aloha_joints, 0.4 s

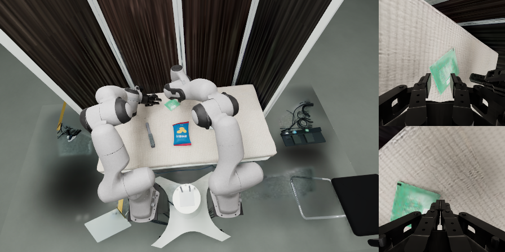R joints 14 45 9 -87 -8 131 14, 660 11 64, -1 2 -100, -56 -83 -1, 1. L joints 16 41 -12 -105 -64 133 -4, 658 174 64, 21 -74 -64, 19 -62 77, 30. Camera -180 -47 1235, 47 0 -89, -5 -100 -2
[0.288, 0.708, -0.215, -1.834, -1.111, 2.314, -0.064, 0.35, 0.240, 0.790, 0.165, -1.516, -0.131, 2.293, 0.249, 0.02]

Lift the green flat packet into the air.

[0.283, 0.724, -0.218, -1.823, -1.118, 2.323, -0.059, 0.36, 0.258, 0.816, 0.152, -1.494, -0.146, 2.295, 0.266, 0.00]
